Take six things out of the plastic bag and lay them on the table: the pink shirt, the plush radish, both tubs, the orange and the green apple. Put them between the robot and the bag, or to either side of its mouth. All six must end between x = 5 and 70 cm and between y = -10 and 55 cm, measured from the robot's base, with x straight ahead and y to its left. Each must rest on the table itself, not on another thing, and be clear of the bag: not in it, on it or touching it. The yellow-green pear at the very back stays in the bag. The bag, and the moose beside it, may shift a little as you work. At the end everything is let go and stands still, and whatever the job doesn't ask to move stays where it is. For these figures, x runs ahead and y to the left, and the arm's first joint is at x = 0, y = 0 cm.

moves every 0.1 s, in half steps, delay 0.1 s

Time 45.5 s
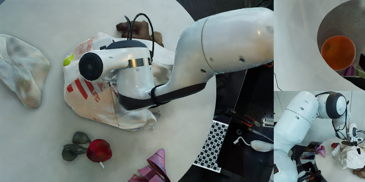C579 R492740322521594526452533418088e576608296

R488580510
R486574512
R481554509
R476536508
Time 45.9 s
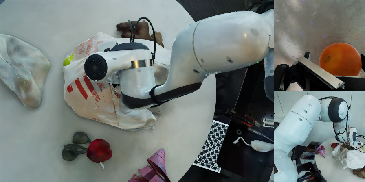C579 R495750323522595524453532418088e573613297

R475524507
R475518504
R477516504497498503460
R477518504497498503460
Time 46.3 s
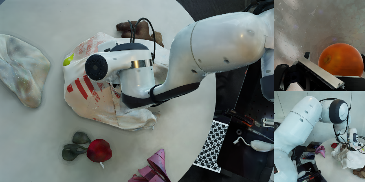C579 R494751323521595524453532418087e573614297

R482518505499498501460
R487514502499500501460
R493510502499500501460
R497508500500500500460
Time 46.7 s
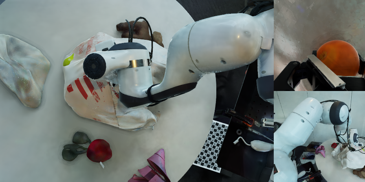C579 R491752324520595524453530417065e572616297

R500508497500500500460
R501508499500500500460
R503508497
R503508497
R503508497
R503508497
R498486490
R495462485
R498436476
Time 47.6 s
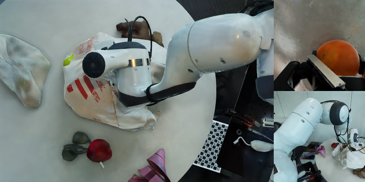C579 R490751323519595523453530417065e572615297

R503412470500500500490
R516396465499500504490
R527390465497500506490
R544390462496502507490
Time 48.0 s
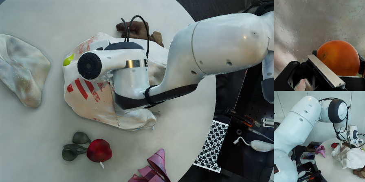C579 R486744321516596523453528417065e574612296

R555396461495502509490
R559400457493502510490
R563404455493500510490
R565406454493500513490
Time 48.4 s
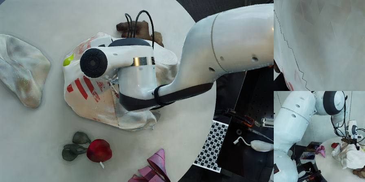C579 R487731317511597521452524416065e580602294

R566406455493502513490
R568406454493502513490
R568406454493502513490
R572410452492502514490
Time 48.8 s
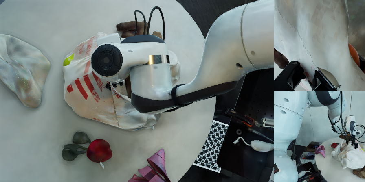C579 R491718312503598518451517415065e590590293

R575414452493502516490
R580424455493502516490
R585434456495502514490
R600444451497502506490
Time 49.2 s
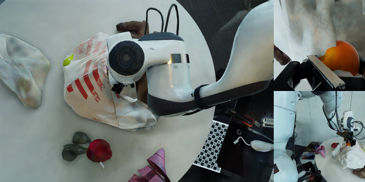C579 R495709307496599515451511414065e598583292

R613450446503504497490
R621464443505504491490
R630476446508504488490
R626484456509502487490
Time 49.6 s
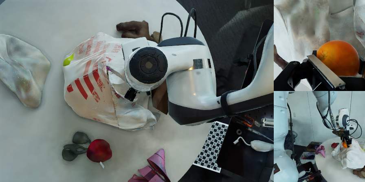C579 R505704300496599514451511414065e607577291

R627490463512502487490
R628492469512502487490
R626492470514502488490
R628494471515500487490
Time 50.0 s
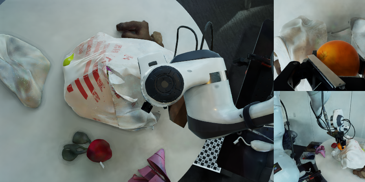C579 R519706292504599516452516414065e614573288

R628494471517500488490
R631496471517500488490
R603492484514500491490
R599504488514500491490
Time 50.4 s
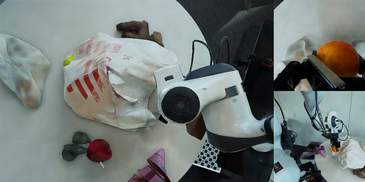C579 R531708287509598519454521414065e619571287

R597516492514500491490
R604530488515500490490
R597548489512500492490
R586560493511500494490
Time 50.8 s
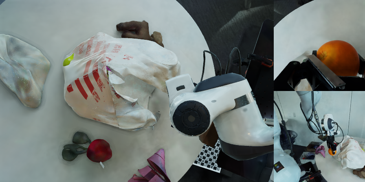C579 R543713283516596522456527415065e620571286

R568562498508500497490
R555574499507500498490
R547582500
R537566502
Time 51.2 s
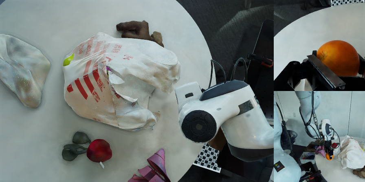C579 R550723282518596523456529415065e616573285

R534570502506498500490
R533574503504498498490
R531582505
R528584505
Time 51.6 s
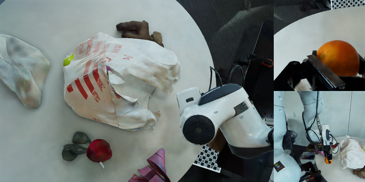C579 R552733281519596523457529414065e608576285

R523562505
R519552504
R511542502
R509538503
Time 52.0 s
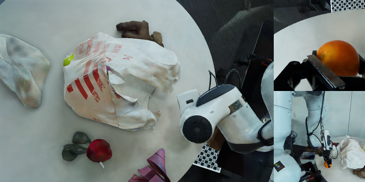C579 R555744281520595523457529414065e600581285

R510534501
R510528501
R509522503
R509518503
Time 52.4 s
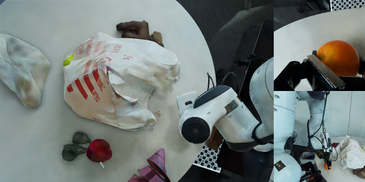C579 R555750281520595523457529414065e595585284

R509516503
R509516503
R510514501
R510508501
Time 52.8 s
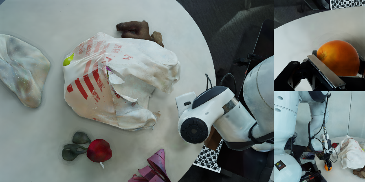C579 R555753281520595523457530414065e592587283

R510504501
R510504501503500503523
R510502501503500503523
R510502501501500501523
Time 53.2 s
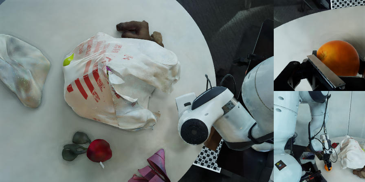C579 R555753281519595524457530415069e592588283

R511500502501500501516
R509498503501500501507
R507494501
R507492501
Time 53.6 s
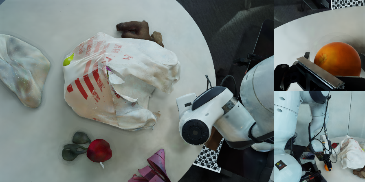C579 R555754281519595524457530415088e591588283

R506492500
R504492501
R503492500
R501492501
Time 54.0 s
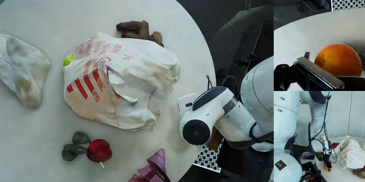C579 R556755281519595524457530415088e591588283

R501492501
R500492500
R500494500
hold
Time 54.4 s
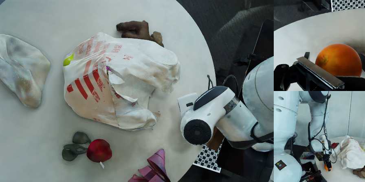C579 R556754281519595524457530415088e592588283

hold
hold
R501480501
R500460500
R499436501
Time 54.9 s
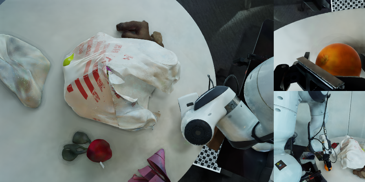C579 R556753281518595524457530415088e593587283

R501418501
R503406500
R504400501
R503400503497500497500
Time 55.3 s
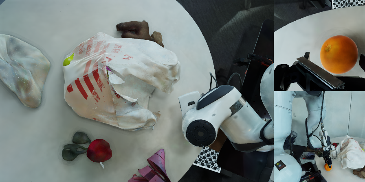C579 R554743281517595526456530415088e601581284

R500402503496502499500
R496404502494504500500
R492404503492506503500
R476398508492506506500
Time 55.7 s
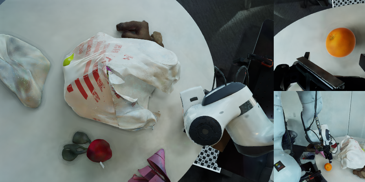C579 R552729282515596525454529416088e613574285

R462392514490508510500
R447408522490508510500
R436426525490506507500
R429444527492506506500
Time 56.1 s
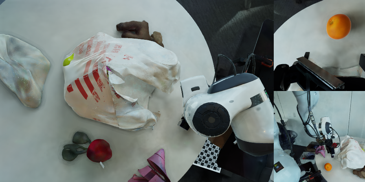C579 R545714285508597522449523417088e624570287

R419464528490506505500
R411476532490506505500
R416488528490504502500
R410498529490504502500
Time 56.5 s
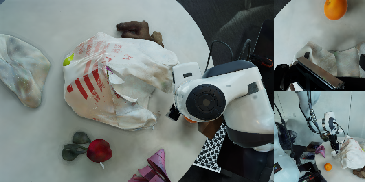C579 R535706290502598520444518419088e626569288

R406504527490504502500
R413508523492504500500
R406510525490504502500
R401510528489504503500
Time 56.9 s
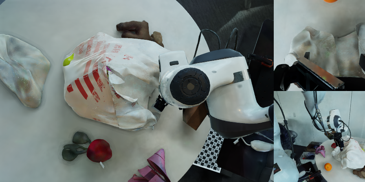C579 R524704295499598518441514420088e621571289

R412512522489502503500
R406516525490504505500
R401522528489504506500
R412524522490502505500
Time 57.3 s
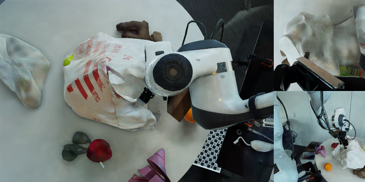C579 R514703300496599516438510422088e615573291

R408532526490502505500
R403540528489504506500
R413540523489502506500
R410550526489502506500
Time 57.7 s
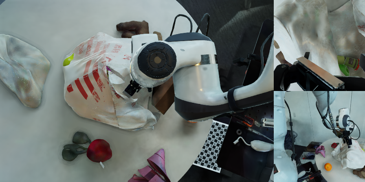C579 R503704304492599514436506423088e608576292

R408558529489504506500
R420554521490502505500
R417560524490502505500
R413566526490504507500
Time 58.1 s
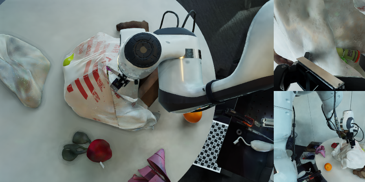C579 R494708309489599512434502425088e601581294

R426558521492502506500
R422564525492502506500
R416568526490502507500
R429558521490502505500
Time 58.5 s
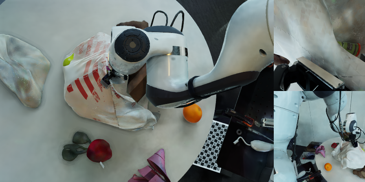C579 R486714312485598511432498427088e594586296

R423564524489502506500
R417568527490504507500
R410572529489504509500
R410574529489504509500
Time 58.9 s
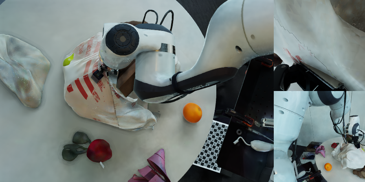C579 R477719316482598510430494428088e587593299

R426566521490502507500
R433560517492502506500
R440554512492500506500
R445548509490500505500
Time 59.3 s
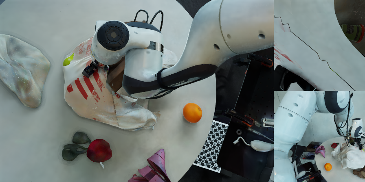C579 R469726321478597509429491430088e581601301

R451546509490500505500
R461540507490500505500
R465540506492500503500
R468538503492500503500
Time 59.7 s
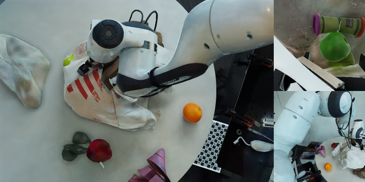C579 R465728323477597509428489431088e578605302

R468538503492500503500
R468538503492500503500
R468540503492500503500
R470538502490500502500
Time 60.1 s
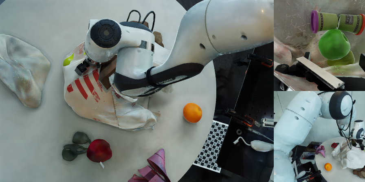C579 R463730323476597509428489431088e577607302

R476534499490500502500
R480532498490498502500
R484528496492498500500
R484528496492498500500
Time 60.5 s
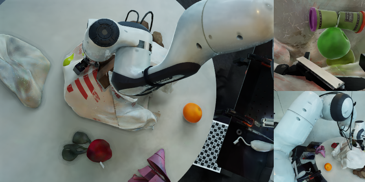C579 R461731324475597509428488432088e576609303

R487528496492498500500
R489526498493498502500
R492518500
R494508500
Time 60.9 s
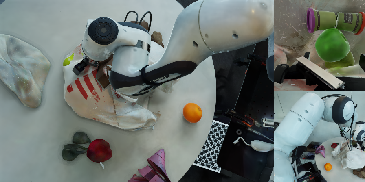C579 R460734323475597506428486432088e575611304

R496500499
R500496497
R501494499
R504496498
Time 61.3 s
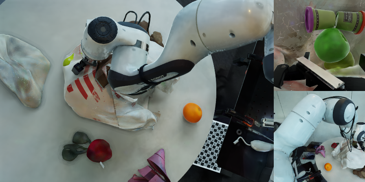C579 R459734323475597505429484432088e575613305

R504498498
R506498500
R506498500
R506498500
R506498500
R506498500
R506498500
R506498500
R506498500
R506498500
R503496500
R503496500
R503496500
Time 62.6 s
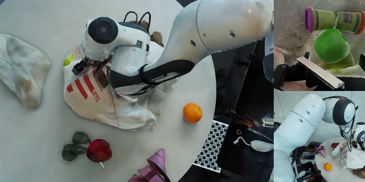C579 R459734323474597505429484431088e575612305

hold
hold
hold
hold
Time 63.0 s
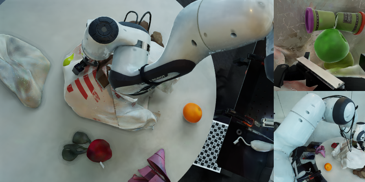C579 R459734323474597505429485431088e575612305

hold
R493520502500500497500
R487540499500500494500
R482562499500500494500
R475576501
R468584503
R462586506
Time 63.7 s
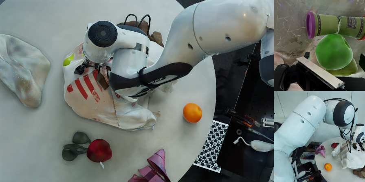C579 R460740323477597505429486431088e573616304

R461582507
R459578509
R463556507
R468538508
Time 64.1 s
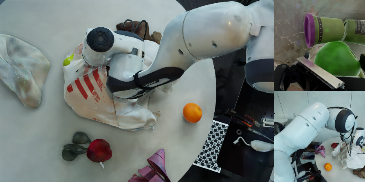C579 R458750323478597505429487431088e570623305

R472524507
R476516505
R479514505500500500460
R483514503499500499460
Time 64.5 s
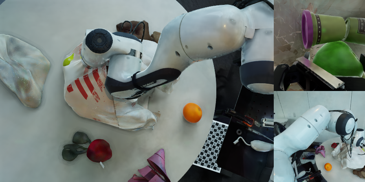C579 R457752323477597505429487431087e569627305

R483512503499500499460
R486508503500500500460
R490508502500500500460
R494508500500500500460
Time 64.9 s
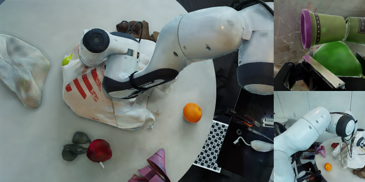C579 R455753324477597505429487431076e569629305

R500506500
R503506500
R504506498
R504506498
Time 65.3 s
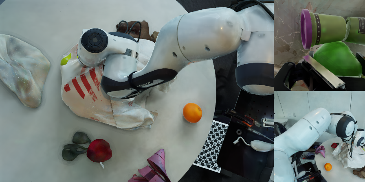C579 R454753324477597505429487431076e568630305

R507482498
R507460498
R517434494
R525410491
R542396484500496497490
R559390478500494494490
R576396475498492493490
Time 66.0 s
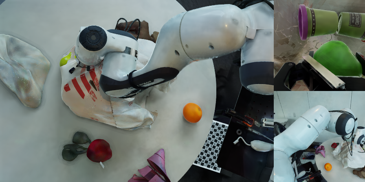C579 R453746323476597505429486431075e570626304

R584404472498492493490
R592414468498492493490
R595420465498492493490
R599420464498492493490
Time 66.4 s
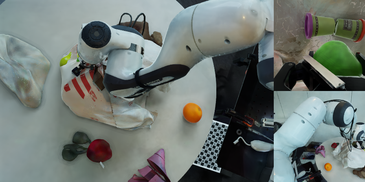C579 R459736321478597504431488428075e574614303

R601418462498490496490
R603416462498490496490
R605414461498490496490
R608412461498490496490
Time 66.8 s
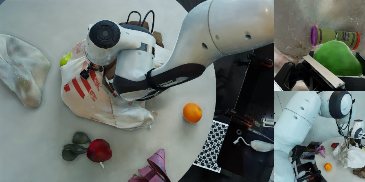C579 R467729317480598503434489426075e579604302

R610412461500490497490
R615410462500488497490
R617410462500488494490
R619410460500488494490
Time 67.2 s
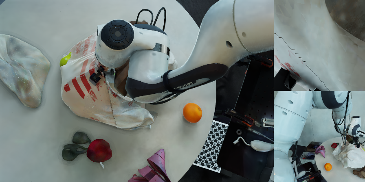C579 R478719312482598502438490423075e588592300

R622410460500490494490
R625416460501490496490
R629422461501488496490
R633434460501488496490
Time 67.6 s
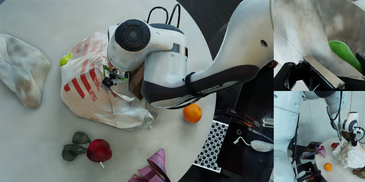C579 R487710307484599502440492420075e597584297

R636442460501488496490
R636456460501488496490
R637464461501488496490
R637474461501488496490
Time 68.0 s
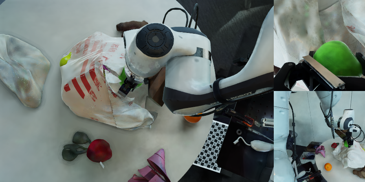C579 R500705301487599500445493417075e607577295

R636482463503490497490
R635488464501490499490
R635490464503490500490
R632492464504488501490
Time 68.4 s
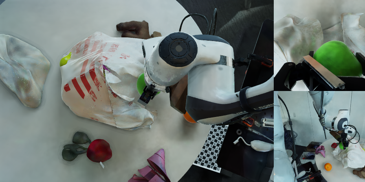C579 R516705294491600499449494414075e617572292

R630492463504488501490
R604488474504492504490
R601492474504492504490
R602496472504490504490
